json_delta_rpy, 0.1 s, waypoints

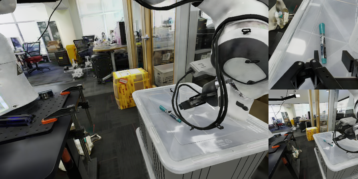R 614 -133 105, -19 73 -65, 97 24 -1, 48. Camera 332 -509 380, 19 89 -41, 96 -25 -9

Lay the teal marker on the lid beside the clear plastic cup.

{"arm": {"position": {"x": -1.3, "y": -1.3, "z": 0.7}, "rotation": {"roll": 0.7, "pitch": -0.4, "yaw": 0.4}}}
